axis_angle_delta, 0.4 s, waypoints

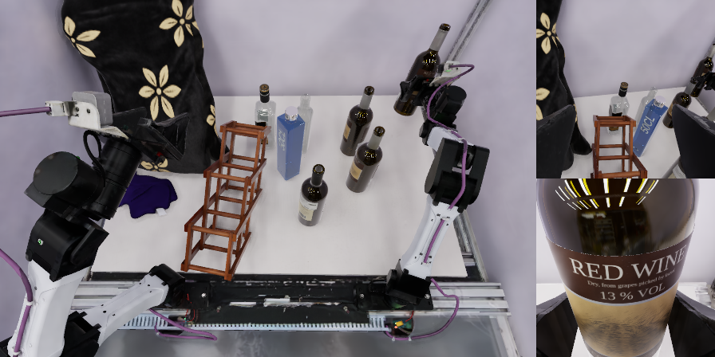R 635 -436 187, 100 10 -1, 9 -98 -16, 74. L 213 214 538, 94 -30 16, -33 -93 19, 84. Camera -160 12 968, 49 3 -87, 1 -100 -3

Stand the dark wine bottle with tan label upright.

right position: 1.1 -0.6 1.9; rotation: -0.40 -0.89 0.23 20.5; gripper: 3.3
left position: 0.0 0.0 0.0; rotation: -0.42 -0.71 -0.57 0.1
